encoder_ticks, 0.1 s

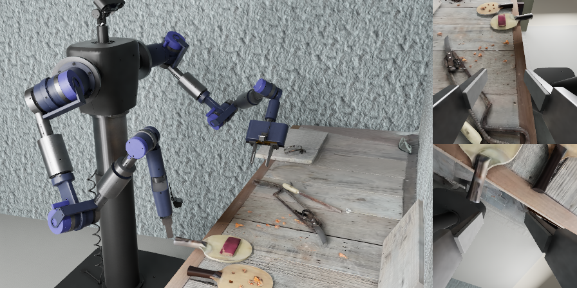R joints 115 -67 -65 -110 23 135 -28, 423 -469 113, 13 7 -99, 48 -88 0, 61. L joints 36 83 -63 -70 -64 83 45, 575 48 158, -3 -71 -71, -100 4 -1, 53. Camera 1009 -1686 881, -31 89 -34, 94 33 0
3360,1289,1304,800,2312,3579,1732,61,2460,2993,1334,1254,1325,2998,2560,53

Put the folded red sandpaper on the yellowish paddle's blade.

3340,1294,1321,773,2321,3589,1780,60,2460,2993,1334,1254,1325,2998,2560,54
